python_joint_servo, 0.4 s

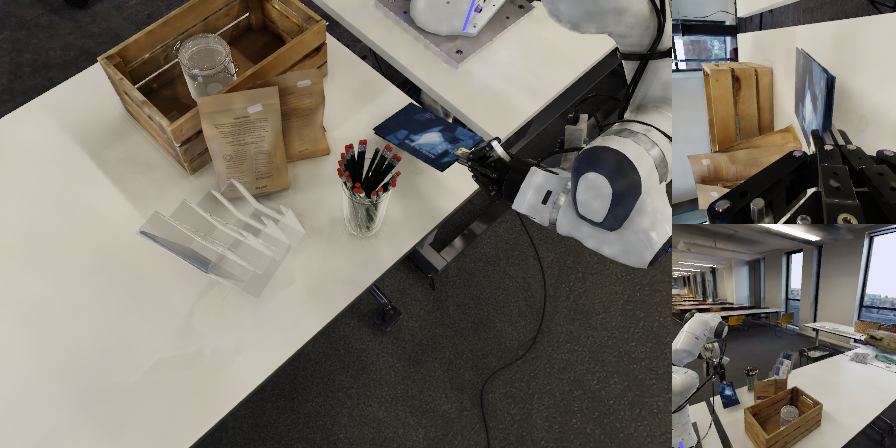R joints 38 47 27 -99 -38 73 84, 291 293 93, -2 -91 -40, -1 40 -91, 1. Camera 789 527 827, -31 -34 -89, -74 67 1
arm.servo_j([0.668, 0.818, 0.472, -1.728, -0.660, 1.279, 1.472])
arm.gripper.move(0.001)

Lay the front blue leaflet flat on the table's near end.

arm.servo_j([0.744, 0.971, 0.421, -1.558, -0.692, 1.200, 1.475])
arm.gripper.move(0.000)
